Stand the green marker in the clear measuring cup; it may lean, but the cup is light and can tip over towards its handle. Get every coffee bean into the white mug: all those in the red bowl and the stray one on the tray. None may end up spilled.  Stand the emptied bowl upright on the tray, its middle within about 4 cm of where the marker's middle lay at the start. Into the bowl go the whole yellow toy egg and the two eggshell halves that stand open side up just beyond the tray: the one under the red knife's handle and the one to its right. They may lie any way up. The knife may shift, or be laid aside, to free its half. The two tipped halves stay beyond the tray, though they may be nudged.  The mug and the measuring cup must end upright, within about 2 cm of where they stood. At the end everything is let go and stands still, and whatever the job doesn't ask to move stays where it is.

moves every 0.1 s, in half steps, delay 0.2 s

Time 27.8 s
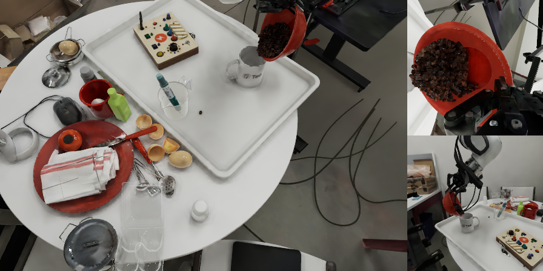C563 R561609392577563502563423503004e576481442

R481512493498500488497
R481512493498500490497
R481512493500500490497
R480512491500500490497
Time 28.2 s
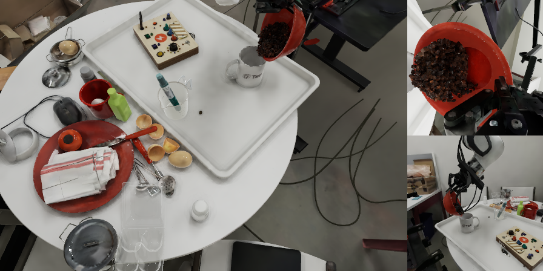C563 R560608392580560502560420504004e574483441

R480510491500500490497
R481512493498500490497
R481512493498500488497
R481512493498500488497
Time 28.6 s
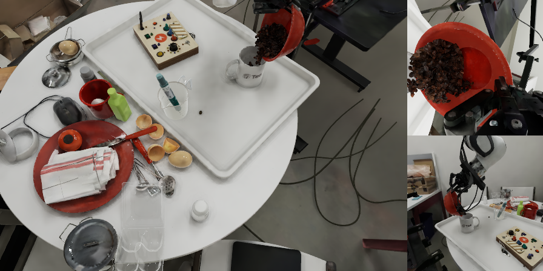C563 R558608392581558502558419503004e573484440

R481512493500500488497
R481512493500500490497
R481512493500500490497
R483512493498500490497
